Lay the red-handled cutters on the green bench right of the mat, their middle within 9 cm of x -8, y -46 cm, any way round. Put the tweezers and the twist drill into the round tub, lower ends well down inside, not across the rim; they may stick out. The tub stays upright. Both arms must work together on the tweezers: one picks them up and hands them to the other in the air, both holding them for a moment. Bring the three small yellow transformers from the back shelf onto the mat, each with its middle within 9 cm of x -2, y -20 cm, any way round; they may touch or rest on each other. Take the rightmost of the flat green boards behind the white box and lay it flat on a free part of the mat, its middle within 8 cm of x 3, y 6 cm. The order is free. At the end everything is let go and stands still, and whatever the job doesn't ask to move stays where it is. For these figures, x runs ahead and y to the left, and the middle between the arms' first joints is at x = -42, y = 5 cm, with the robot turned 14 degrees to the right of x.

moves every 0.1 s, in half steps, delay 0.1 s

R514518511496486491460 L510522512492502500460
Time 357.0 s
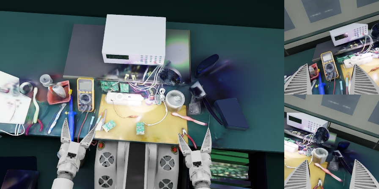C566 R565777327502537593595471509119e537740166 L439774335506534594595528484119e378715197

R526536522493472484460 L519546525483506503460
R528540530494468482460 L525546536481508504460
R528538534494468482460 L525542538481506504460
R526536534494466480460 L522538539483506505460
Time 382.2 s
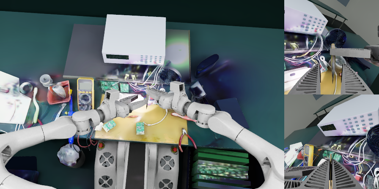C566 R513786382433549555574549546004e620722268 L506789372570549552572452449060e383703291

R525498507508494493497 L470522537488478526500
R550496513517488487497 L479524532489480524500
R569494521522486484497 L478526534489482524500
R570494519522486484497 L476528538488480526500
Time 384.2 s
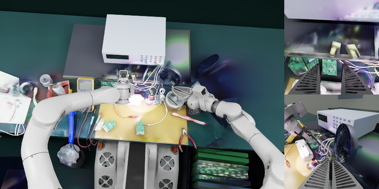C566 R547800390432547555563501578004e620727264 L484821404498586551600501502060e428698319

R498514498 L501508506
R498512500 L500512502
R498514498 L500512500e520488502
R498514498 L500512502e524484503
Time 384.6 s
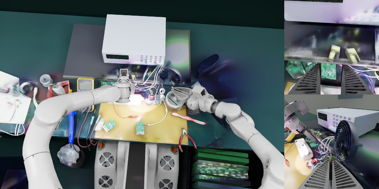C566 R547803390432547555563501578004e619728264 L484823405498586551600500502060e430698320

R498512498 L506494511
R498506500 L505492507
hold
hold
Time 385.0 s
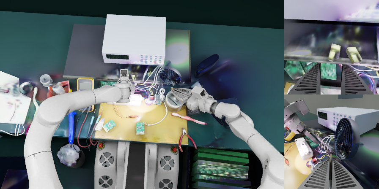C566 R547804390431547555563501578004e619729265 L485823406499586551600501502060e433697320

hold
hold
hold
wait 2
R500500498502498500527 L500506500
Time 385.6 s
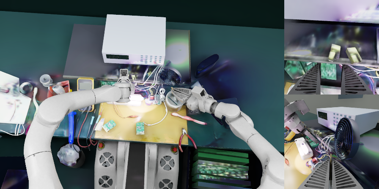C566 R547804390431547555563501578004e619729265 L485823406499586551600500502060e433697320

R500500498502498500527 L500510500
R500502500500500500520 L500512500
L500514498
L500514498
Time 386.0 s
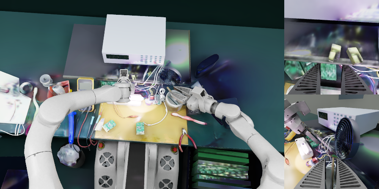C566 R547804390431547555563500578029e619729265 L485824406499586551600500503060e434697320

L500514500e514494501
L498512500e516492501
L505498505
L504500503500502500500
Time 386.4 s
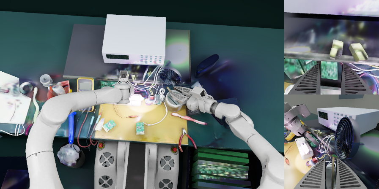C566 R547804390431547555563501578029e619729265 L484827406499586551600500502060e436697320

L500508500
L500508498
L501510496
L501514496
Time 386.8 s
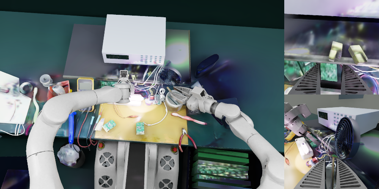C566 R547804390431547555563501578029e619729265 L484827407499586551600500502060e436697320

L498512498
L500508498
L500504498e506494501
L501504496e506492501
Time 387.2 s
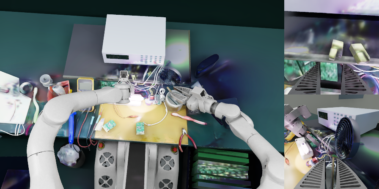C566 R547804390431547555563500578029e619729265 L484829407499586550600500502060e437698321

hold
hold
hold
hold
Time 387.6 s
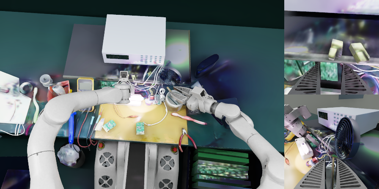C566 R547804390431547555563500578029e619729265 L484829407499586551600500502060e438698321

hold
hold
hold
hold
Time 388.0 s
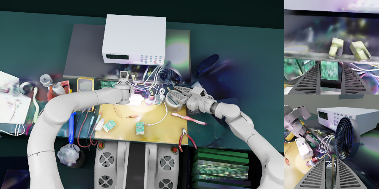C566 R547804390431547555563500578029e619729265 L484829406499586550600500502060e438698321

hold
L500498502498502498476
L500498500498502498477
L496500501500500500491
L498500502500498500492
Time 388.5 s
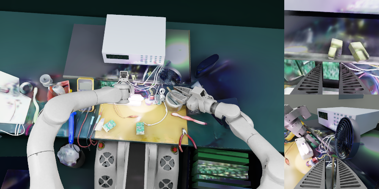C566 R547804390431547555563500578029e619729265 L485829406500587550600500501046e437697321

L500500500500500500492
hold
R515470487 L490482500504500501490
R528440475498502500500 L480462500508500500490
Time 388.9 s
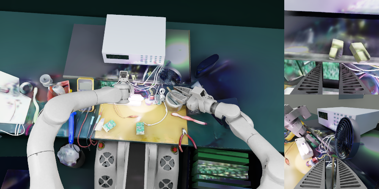C566 R547804389431547555562501578029e619728264 L484829406500586550600500501046e436697320

R532452464489510496500 L456456505512500501490
R523476460483518492500 L440462506512500501490
R515498458481520492500 L432474502508500500490
R511506457481520492500 L432480502506502499490
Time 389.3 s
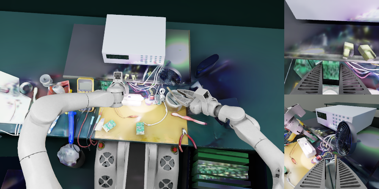C566 R551798382437554556569505573029e624721256 L476823405500583555600500500046e428692319

R509510459479520492500 L454482505498502500490
R507508457479518492500 L474480505490500500490
R509508459479518492500 L488474498484502501490
R509500465484520490500 L490470490480504500490
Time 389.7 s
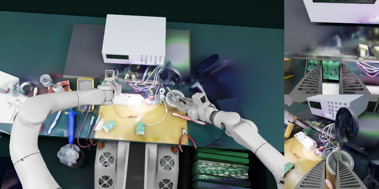C566 R552804371448567553578512561029e625717251 L468820404500585552600500499046e422688317

R507472485490520490500 L484476488484504501490
R506462493489520492500 L473486490488504499490
R503474484488518491500 L474490476496502499490
R505500466481518492500 L474486468
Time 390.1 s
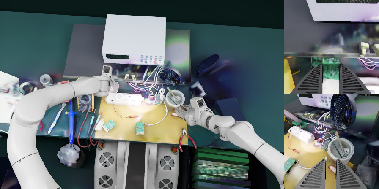C566 R554805364460576551587514547029e625711251 L465817401502591542600500496046e420684316

R503508458479516492500 L489482455508498502490
R502508460481516492500 L497480446512496501490e440500475
R500508461481516492500 L508486434511494498490e446506476
R502508464483516492500 L507494428509492498490
